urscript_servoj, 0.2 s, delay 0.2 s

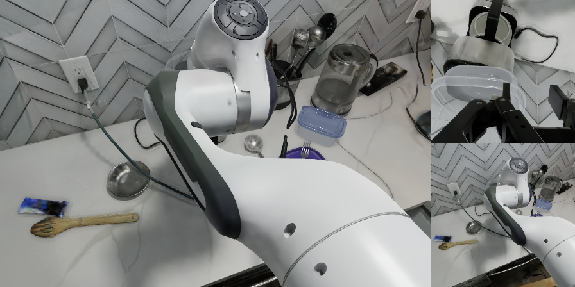R joints 9 -15 -3 -117 5 137 -19, 618 75 339, 55 13 -83, -34 94 -9, 47. Camera 99 126 801, 61 -12 -78, -18 -98 1
servoj([0.1601, -0.2602, -0.0544, -2.0336, 0.0806, 2.3917, -0.3235])
rq_move(117)

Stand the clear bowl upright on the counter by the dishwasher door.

servoj([0.1600, 0.0015, -0.0257, -1.6429, 0.0389, 2.1513, -0.3094])
rq_move(116)
